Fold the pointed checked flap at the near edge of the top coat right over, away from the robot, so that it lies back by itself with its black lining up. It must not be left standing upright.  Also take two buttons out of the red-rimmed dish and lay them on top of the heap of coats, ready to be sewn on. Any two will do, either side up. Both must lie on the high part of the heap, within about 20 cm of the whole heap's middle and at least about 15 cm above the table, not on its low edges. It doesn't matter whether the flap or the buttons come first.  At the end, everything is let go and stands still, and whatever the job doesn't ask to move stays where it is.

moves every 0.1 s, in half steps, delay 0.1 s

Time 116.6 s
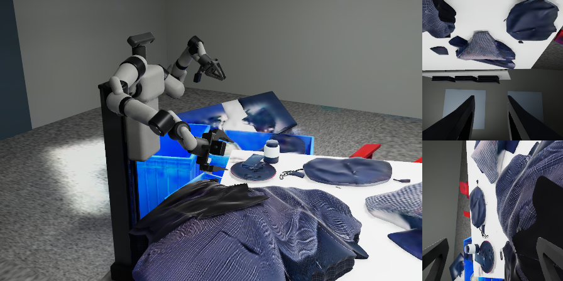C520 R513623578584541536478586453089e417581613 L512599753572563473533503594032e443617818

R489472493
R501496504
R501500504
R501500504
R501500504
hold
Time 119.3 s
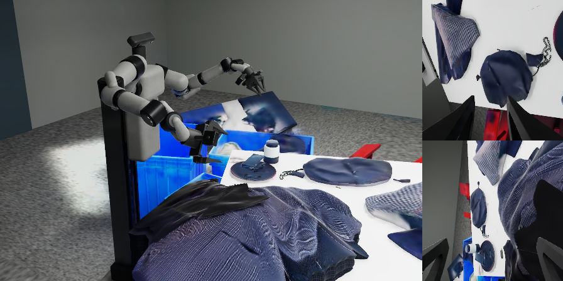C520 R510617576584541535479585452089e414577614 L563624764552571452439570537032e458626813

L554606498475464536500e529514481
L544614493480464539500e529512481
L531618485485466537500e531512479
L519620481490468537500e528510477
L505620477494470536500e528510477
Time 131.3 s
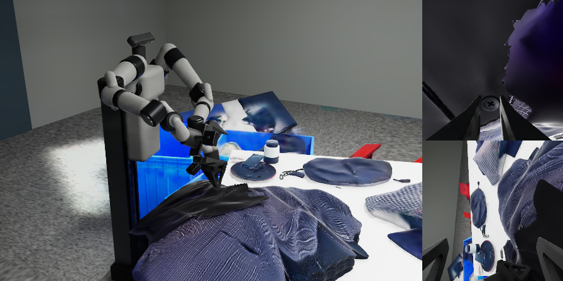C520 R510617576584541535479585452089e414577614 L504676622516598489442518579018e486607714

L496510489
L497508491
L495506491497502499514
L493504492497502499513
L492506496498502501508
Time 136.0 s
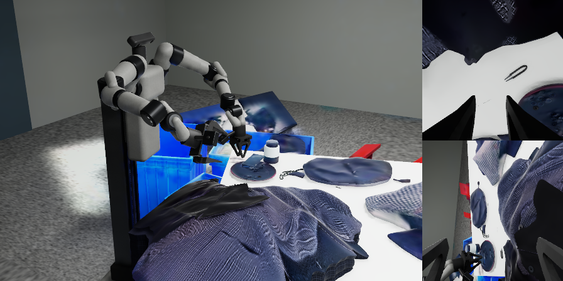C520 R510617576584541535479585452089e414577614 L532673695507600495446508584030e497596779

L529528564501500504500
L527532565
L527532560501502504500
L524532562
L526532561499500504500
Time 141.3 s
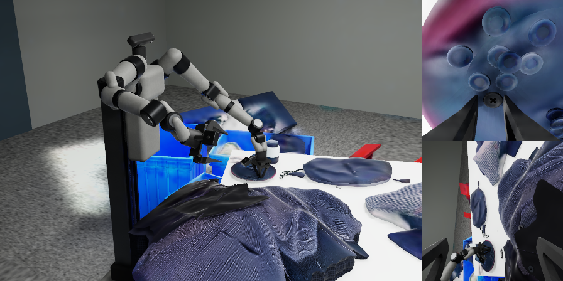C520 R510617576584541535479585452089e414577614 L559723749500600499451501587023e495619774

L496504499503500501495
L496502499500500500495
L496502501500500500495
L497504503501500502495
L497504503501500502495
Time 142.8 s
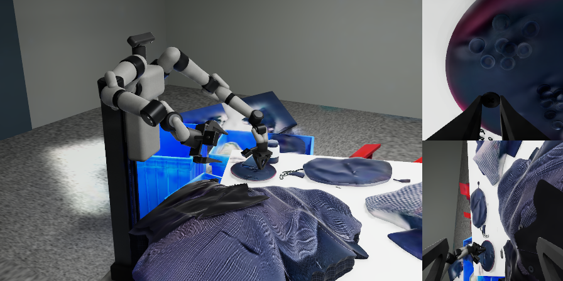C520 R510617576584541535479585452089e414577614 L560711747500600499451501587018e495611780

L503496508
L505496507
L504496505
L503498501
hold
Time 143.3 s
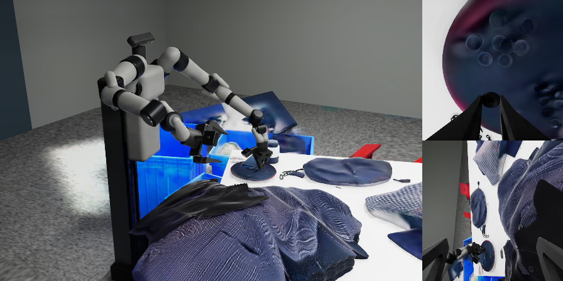C520 R510617576584541535479585452089e414577614 L559711748500600499451500587018e495609782

hold
L497474492
L494450483497500499500
L493426467496500495500
L492416460497498492500
L481416445498500494500
L476418438496500495500
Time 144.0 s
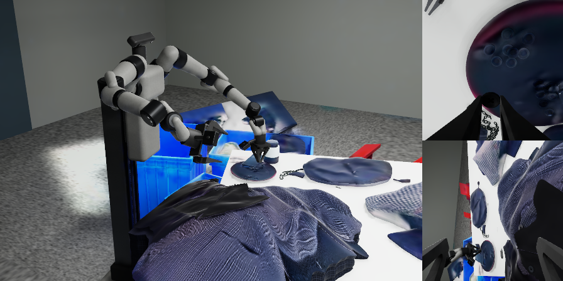C520 R510617576584541535479585452089e414577614 L556698741501600498451502587018e493602787

L472424425496502495500
L469430424498500494500
L470444426
L473456435497502497500
L477464440
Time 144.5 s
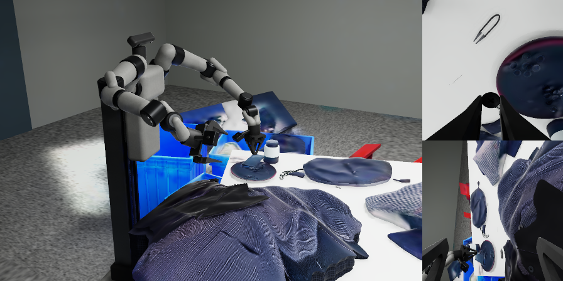C520 R510617576584541535479585452089e414577614 L548681723506600496450506587018e493593788

L470468432497502497500
L469468424495502498500e508506487
L467470425e509510484
L470474428495502498500
L469476428
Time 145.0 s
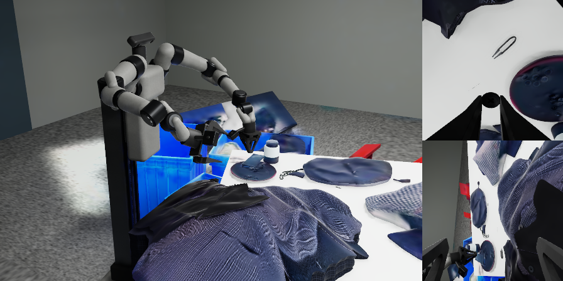C520 R510617576584541535479585452089e414577614 L542674709507600495450508586018e494593786

L468474426497502497500
L468476426496502495500
L467478425496504495500
L467480425
L467482423497502497500
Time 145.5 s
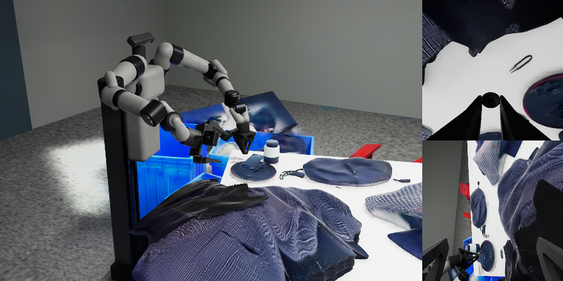C520 R510617576584541535479585452089e414577614 L535669693510599493450511586018e497595778

L467482423
L463484424497504497500
L465484423497504497500
L465488425497502497500
L468490426
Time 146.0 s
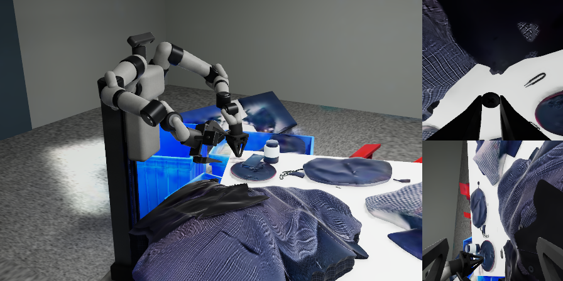C520 R510617576584541535479585452089e414577614 L526666674512599490451514586018e500598765

L465490425497502497500
L467490425496502495500
L465492425
L465494425497502497500
L463494424
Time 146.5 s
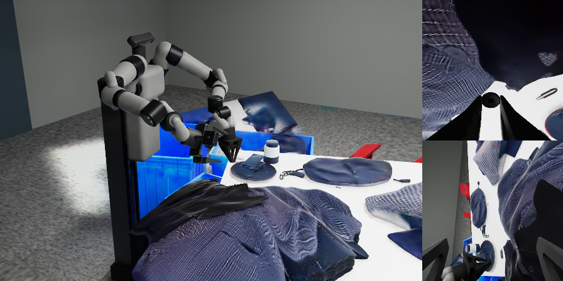C520 R510617576584541535479585452089e414577614 L519665657515598489451517585018e500600750

L461496425497504497500
L461498425
L462502427497502497500
L462504427
L459508425
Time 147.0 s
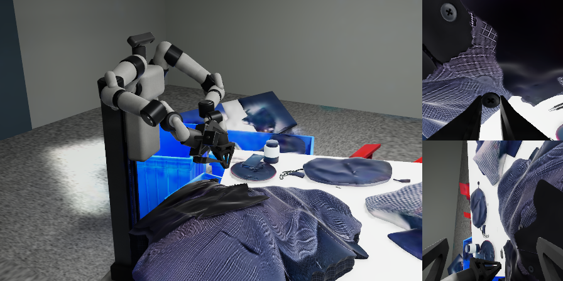C520 R510617576584541535479585452089e414577614 L513665642518598487452520586018e498602736

L461508425495502498500
L457510426
L457514426
L461516425
L464514432
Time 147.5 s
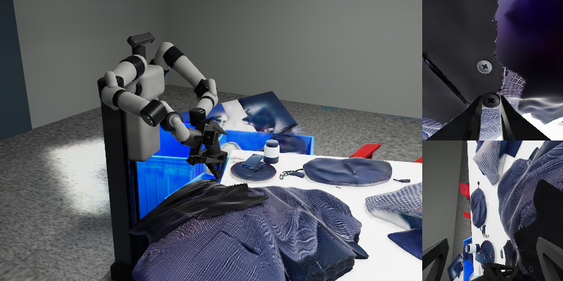C520 R510617576584541535479585452089e414577614 L505669624519597487451521585018e490605719

L463520437
L465526436
L468532450
L472526461
L483520476
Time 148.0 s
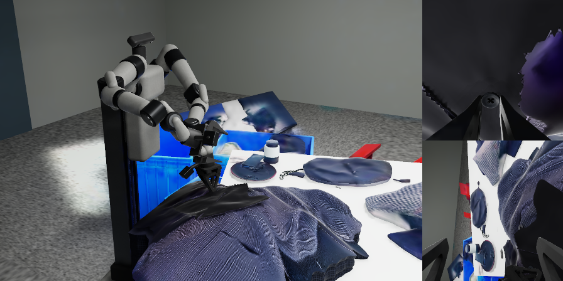C520 R510617576584541535479585452089e414577614 L500676614519597487451521585018e481607707

L491516486
L495508491
L493504492
L495502493497502497514
L495502493497502499514
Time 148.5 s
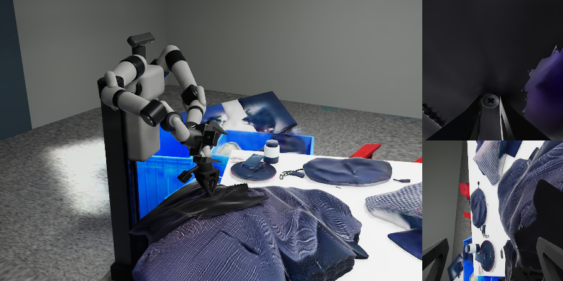C520 R510617576584541535479585452089e414577614 L499678612519597486452522585022e478608705

L494502496498502501509
L497502497
L494500496
L494500496
L495490498
L494478502
L496456506
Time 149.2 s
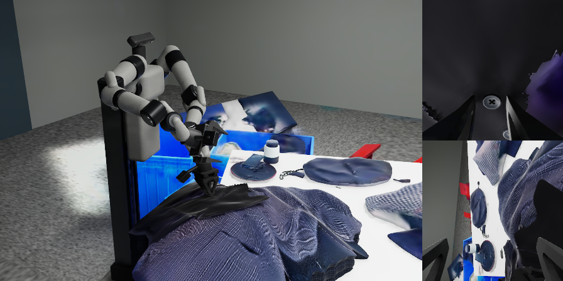C520 R510617576584541535479585452089e414577614 L497677611518597484453523586031e479607706

L502440512
L502430516
L499426522e528478524
L499424528e529474528
L496428531
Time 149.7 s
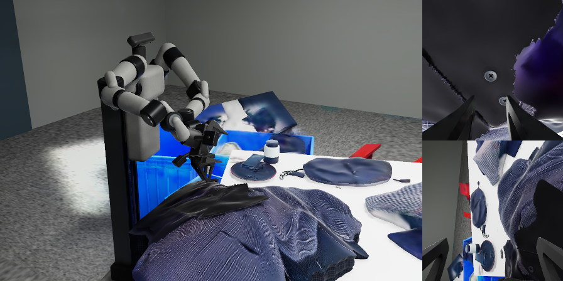C520 R510617576584541535479585452089e414577614 L494663614518597484454522586031e484604710

L503458522
L507484508
L506498506
L504498505
L504498505
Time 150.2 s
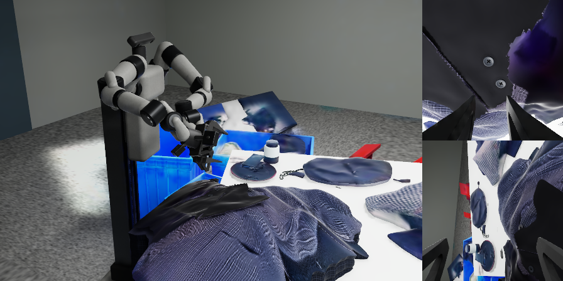C520 R510617576584541535479585452089e414577614 L494655617519597484454523586031e487600713

L503498503
L503498501
hold
hold
hold
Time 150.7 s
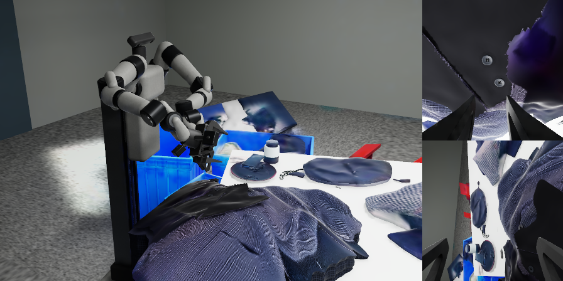C520 R510617576584541535479585452089e414577614 L494655618519597485454523586031e487600713

hold
hold
hold
hold
hold
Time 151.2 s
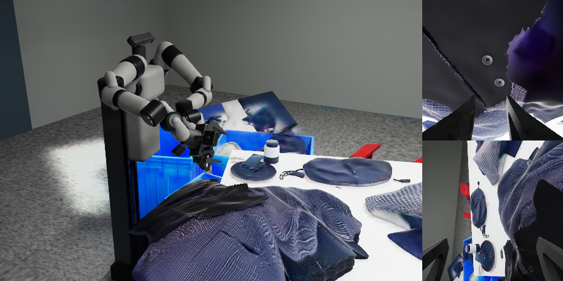C520 R510617576584541535479585452089e414577614 L494655618519597485454523586031e487600713

hold
hold
hold
hold
hold
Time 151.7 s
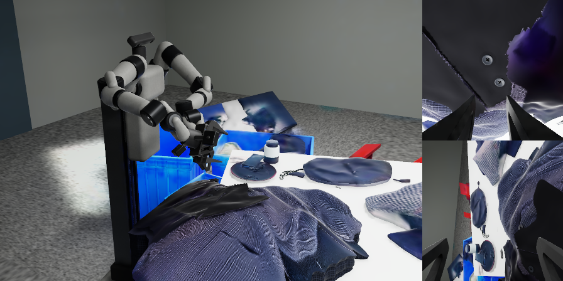C520 R510617576584541535479585452089e414577614 L494655618519597485454523586031e487600713

done
